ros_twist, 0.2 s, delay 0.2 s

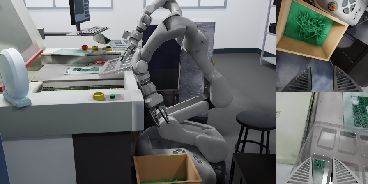R 415 -198 119, 48 1 -88, 9 -100 4, 44. L 224 411 -96, -37 27 -89, -88 -41 23, 49. Camera 501 1786 599, -9 -93 -34, -100 10 0

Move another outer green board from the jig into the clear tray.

right_twist: {linear: {x: 0.119, y: -0.088, z: -0.018}, angular: {x: 0.11, y: -0.13, z: 0.01}}
right_gripper: {position: 0.056}
left_twist: {linear: {x: 0.000, y: 0.000, z: 0.000}, angular: {x: 0.00, y: 0.00, z: 0.00}}
left_gripper: {position: 0.050}
